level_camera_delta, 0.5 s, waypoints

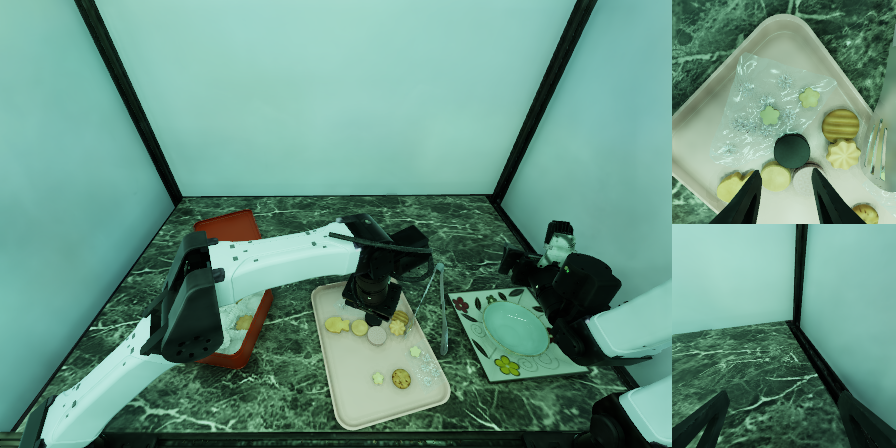R 436 457 438, 24 15 96, 97 2 -25, 94. L 74 526 337, 9 97 21, 90 1 -44, 46. Camera 580, 0 65 76, 100 1 0

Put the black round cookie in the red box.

R500500500500500500500 L509527498500500499499
